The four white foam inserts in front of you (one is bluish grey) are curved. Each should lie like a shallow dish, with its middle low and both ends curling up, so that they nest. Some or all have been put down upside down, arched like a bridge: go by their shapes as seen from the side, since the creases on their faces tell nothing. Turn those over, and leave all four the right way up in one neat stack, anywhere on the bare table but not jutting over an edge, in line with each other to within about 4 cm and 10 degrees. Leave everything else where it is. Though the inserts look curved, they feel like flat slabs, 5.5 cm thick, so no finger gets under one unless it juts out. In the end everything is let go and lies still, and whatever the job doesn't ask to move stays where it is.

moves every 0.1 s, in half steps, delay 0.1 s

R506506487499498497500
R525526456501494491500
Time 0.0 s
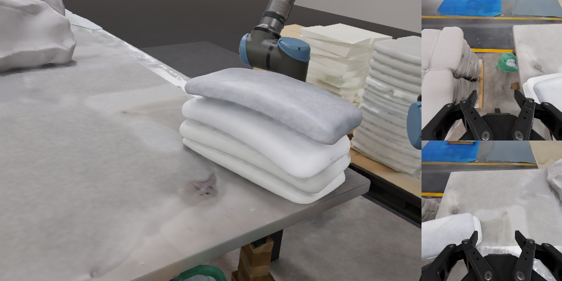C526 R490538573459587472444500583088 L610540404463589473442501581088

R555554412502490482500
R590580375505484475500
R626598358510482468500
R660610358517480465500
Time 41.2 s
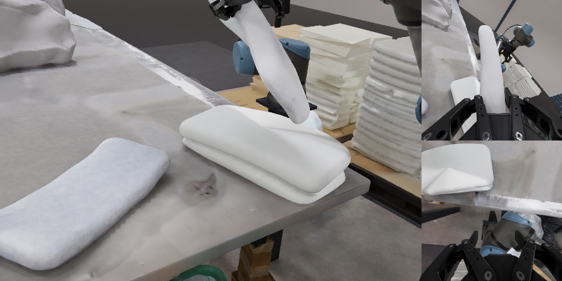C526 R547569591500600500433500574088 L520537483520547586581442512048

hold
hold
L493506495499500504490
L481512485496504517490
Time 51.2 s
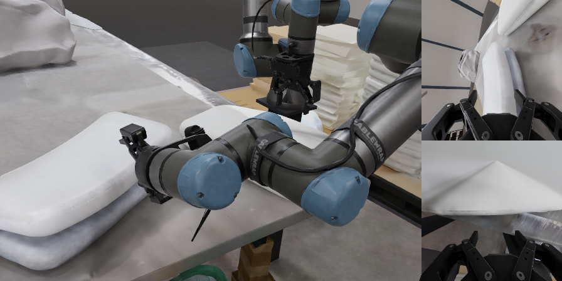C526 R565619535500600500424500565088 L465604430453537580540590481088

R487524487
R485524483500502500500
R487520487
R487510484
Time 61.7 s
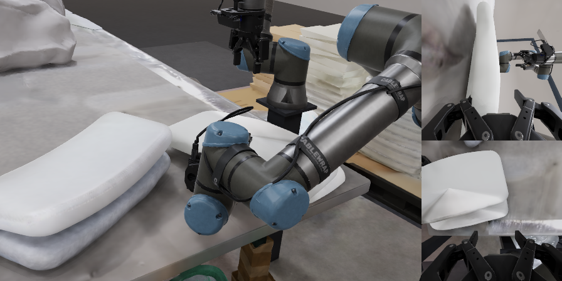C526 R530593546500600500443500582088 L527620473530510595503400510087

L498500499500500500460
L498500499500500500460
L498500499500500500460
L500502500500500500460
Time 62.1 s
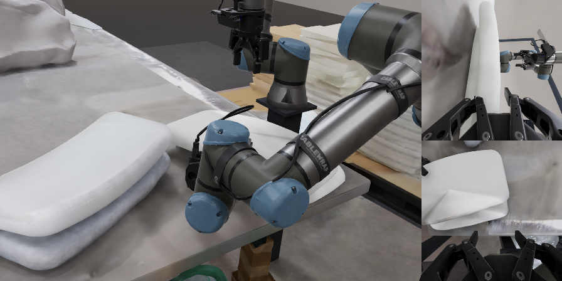C526 R530593546500600500443500582088 L527619473530510595503400510047

L500502500500500500460
L500502500500500500460
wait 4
L500488500
L500476500
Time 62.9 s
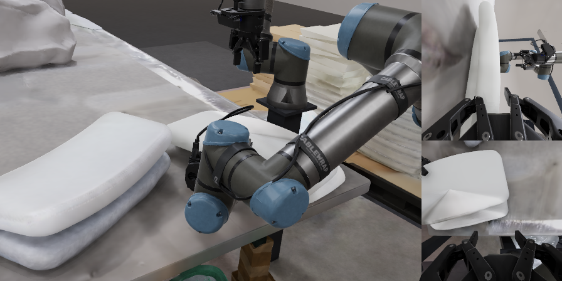C526 R530593546500600500443500582088 L527620473530510595503400510047

L500464500
L498470499
L500470500
L500468500
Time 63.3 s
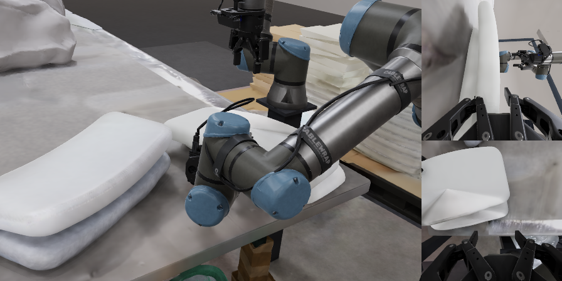C526 R530593546500600500443500582088 L527615473530510595502400509047

L500460500
L498470499
L498470499
L500468500
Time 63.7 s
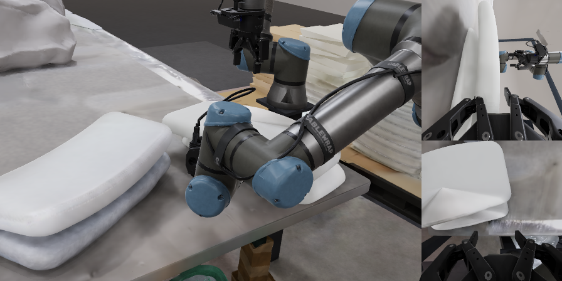C526 R530593546500600500443500582088 L527610473530510595502400509047

L500462500
L500470500
L498482499
L500490500
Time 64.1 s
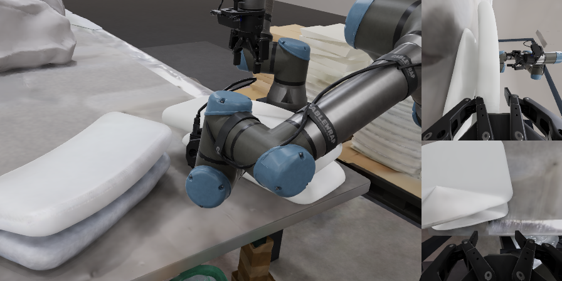C526 R530593546500600500443500582088 L527606473530510595502400509047

L500494500
L500496500
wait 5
L499484487492504512490
L497442454477516540490
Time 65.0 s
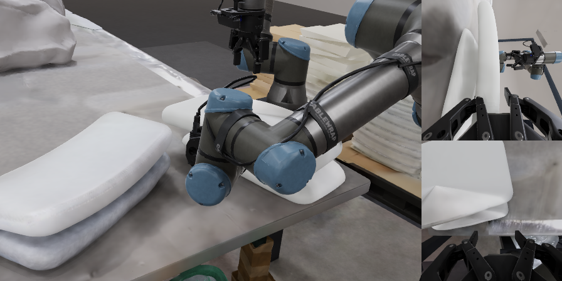C526 R530593546500600500443500582088 L527605473530510595503401510047

L491382407454532578490
L485318359429548607490
L482260328405554617490
L489330381434534576490
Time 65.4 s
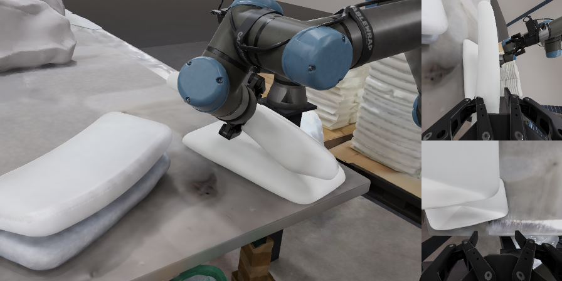C526 R530593546500600500443500582088 L526581455533555577553422533047

L495300383429530568490
L508270382423526566490
L507290398433522559490
L519326430447514542490
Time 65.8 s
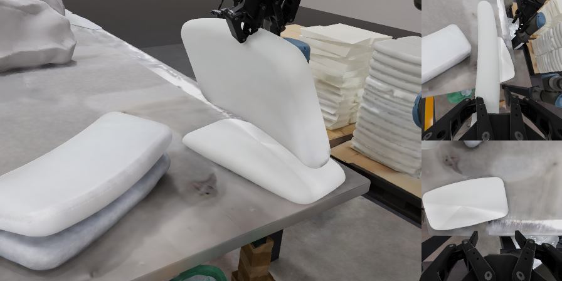C526 R530593546500600500443500582088 L525541432508594534587477543046

L515382457466508525490
L513398463470506523490
L504474491492502504490
hold
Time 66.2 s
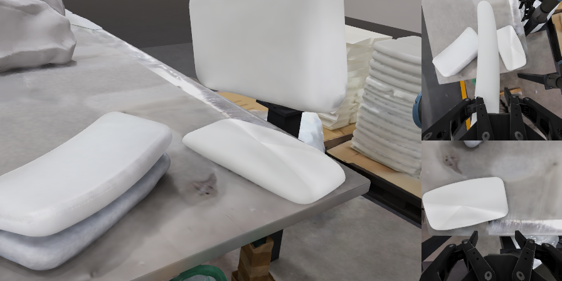C526 R530593546500600500443500582088 L528521425493599514591500541046

hold
L498504499
L498504499
hold
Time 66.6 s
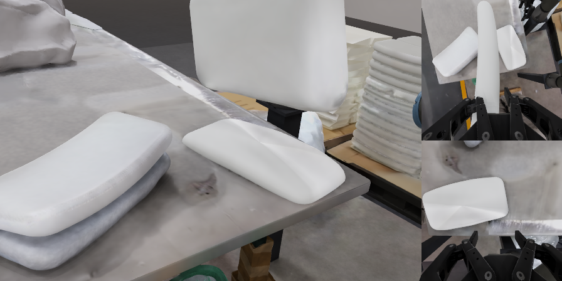C526 R530593546500600500443500582088 L528521424494599514591500541046

hold
hold
L491506499502502504490
L462520498506506509490
L423542499513516516490
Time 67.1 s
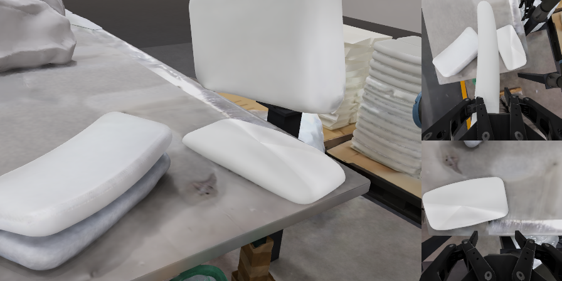C526 R530593546500600500443500582088 L527522424493599514592501540046

L383562497517524524490
L354582497521534534490
L333594497522538542490
L323608497524544550490
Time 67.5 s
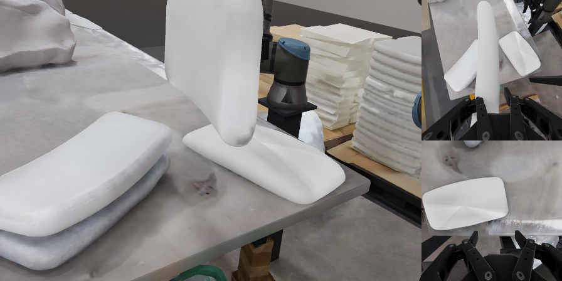C526 R530593546500600500443500582088 L509531424482595525595510529046

L320612501525544556490
L326614502523546562490
L340612504518546566490
L357608504516544569490
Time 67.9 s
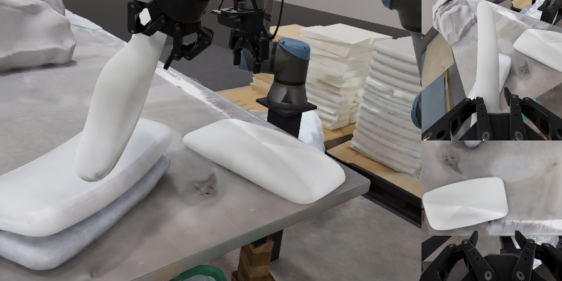C526 R530593546500600500443500582088 L473553424459577549589545503046

L380602505513540569490
L403592507511534568490
L427584508509530564490
L448572508507524558490
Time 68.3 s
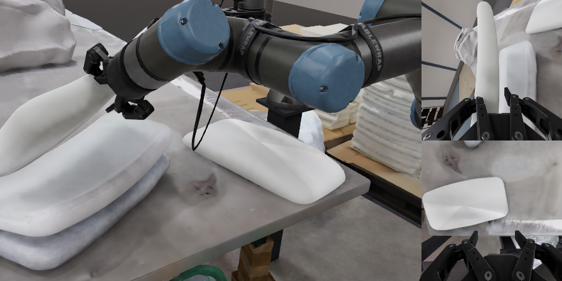C526 R530593546500600500443500582088 L452571425445551566560579488046

L467558506504520547490
L482542505504514537490
L489526502501508523490
L496510499502502511490
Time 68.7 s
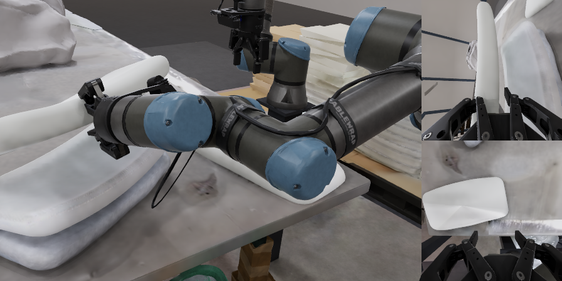C526 R530593546500600500443500582088 L445581427441533574534593485046

hold
hold
hold
hold
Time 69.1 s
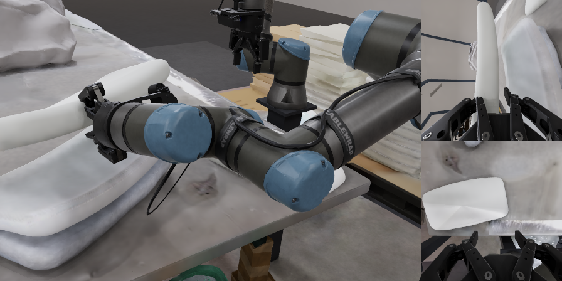C526 R530593546500600500443500582088 L445582427441531574531594485046

L500514500
L498524499500498500490
L497530501
L497530501497498501490
L497532501
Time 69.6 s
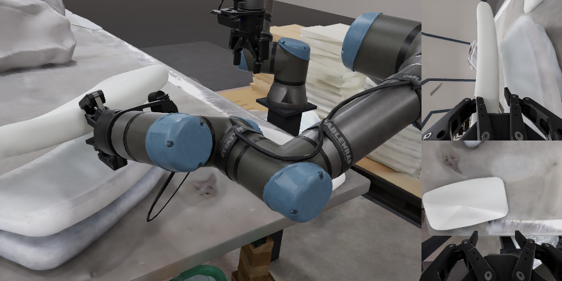C526 R530593546500600500443500582088 L445586426440531574531594486046

L497532501498498499490
L497532501498498496540
L498532503497498493540
L498534503495500489540
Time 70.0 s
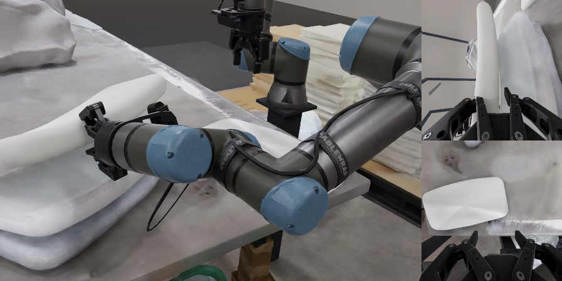C526 R530593546500600500443500582088 L444592426439533573532593485051

L499524502497500493532
L499522502497500493519
L499524502496500495507
L499534502495500489500
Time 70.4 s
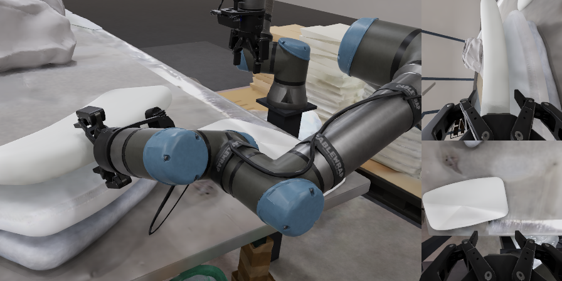C526 R530593546500600500443500582088 L444596426441537572536592483087

L499522502495500494500
L509508497
L521500490
L529496486
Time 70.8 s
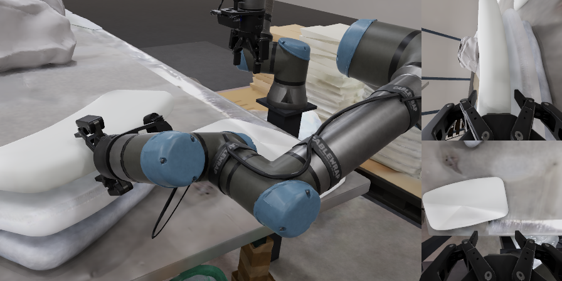C526 R530593546500600500443500582088 L445601426442541571540590481088

L527494485
L528494488
L529492486
L529492486
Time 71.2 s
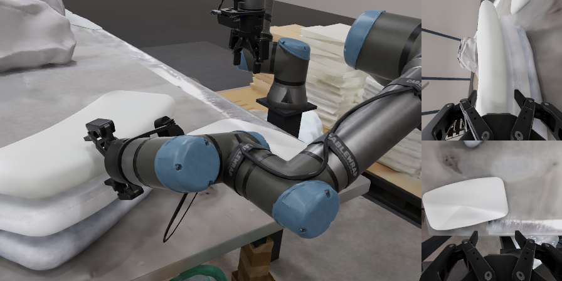C526 R530593546500600500443500582088 L450601424442541571540590481088

L526494486
L517494492
L516486494
L517478492
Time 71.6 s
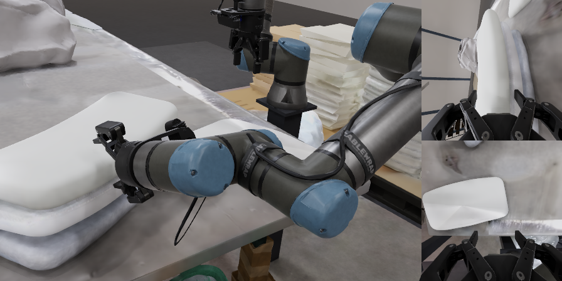C526 R530593546500600500443500582088 L454601422442541571540590481088

L522474489
L521476490
L515472493
L511468495
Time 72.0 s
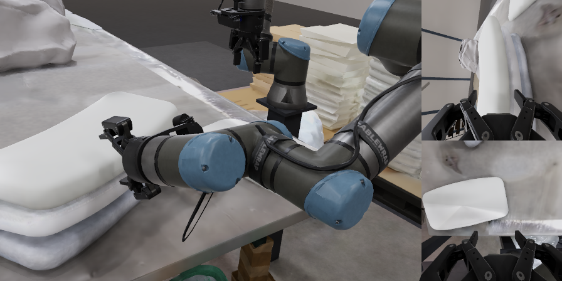C526 R530593546500600500443500582088 L458597420442541571540590481088

L509464494
L509462494
L507474497
L503486499
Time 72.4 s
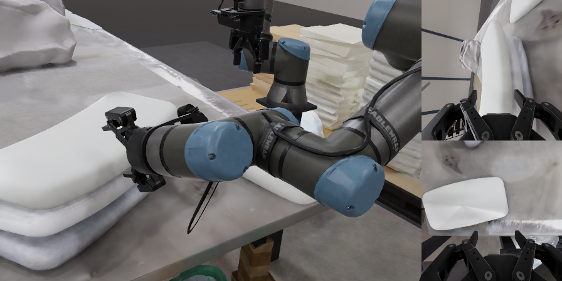C526 R530593546500600500443500582088 L460592419442541571540590481088

L500494500
L500494500
L500494500
L500496500
hold
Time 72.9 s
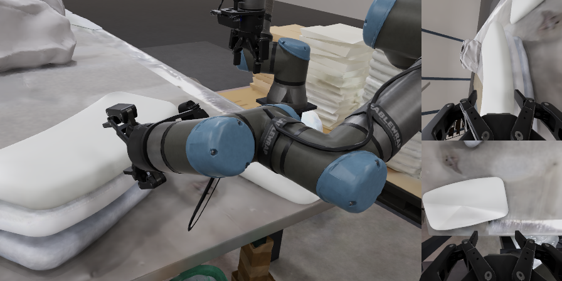C526 R530593546500600500443500582088 L460591419442541571540590481088

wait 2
R498502499500504500500
R486510495500516500500
R470520494500532500500
R452534492500548500500
R440544495500562500500
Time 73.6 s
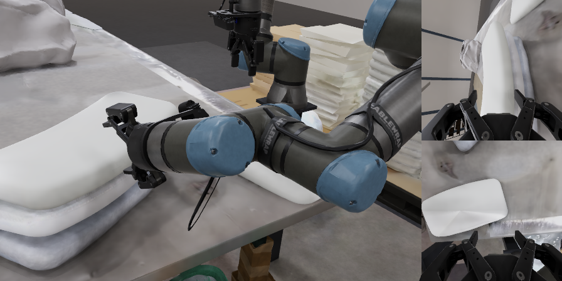C526 R526595545500600500454500589088 L460591419442541571540590481088

R429554497500572500500
R420560503500580500500
R414564509500582500500
R414566516500584500500
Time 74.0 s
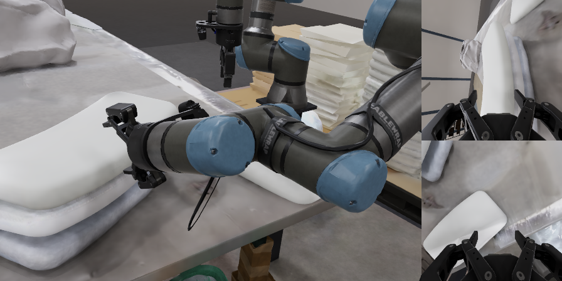C526 R513605545500600500499500600088 L460591419442541571540590481088

R417566523500582500500
R422564529500578500500
R430560532500570500500
R442552531500560500500
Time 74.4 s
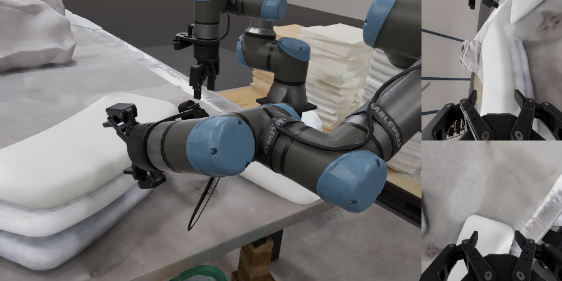C526 R498616549500600500548500588088 L460591419442541571540590481088

R458540527500544500500
R473524518500528500500
R487510508502512501500
R497502501
